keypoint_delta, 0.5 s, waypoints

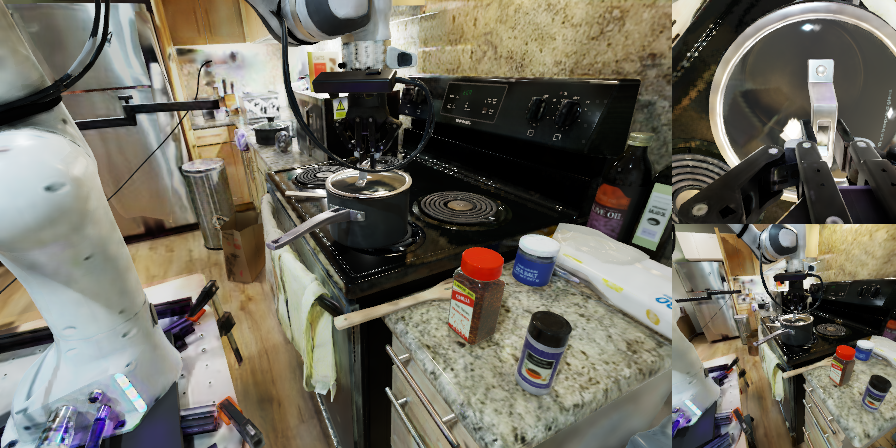R 54 194 650, 0 100 1, -91 0 42, 18. Camera 361, -3 45 89, 100 6 0

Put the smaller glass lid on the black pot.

R496503498485500507518500491
